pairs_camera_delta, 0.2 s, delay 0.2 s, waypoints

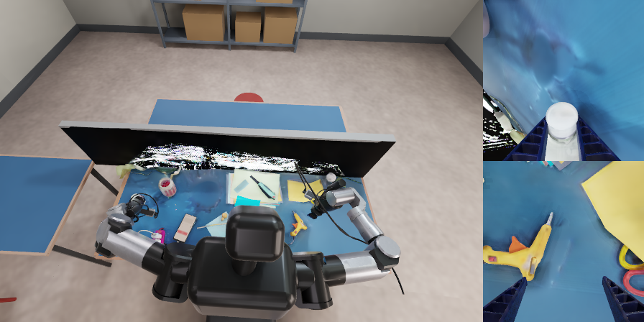R 390 269 1207, -26 37 89, 60 -66 45, 80. L -601 251 1312, -7 -2 100, -40 92 -1, 29. Camera 1275, 1 -55 -83

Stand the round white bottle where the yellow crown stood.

R: position x=-1 y=+0 z=+0 grip=+1 | L: position x=+2 y=+1 z=-9 rotation rx=+0.1 ry=+0.4 rz=+0.2 grip=-29
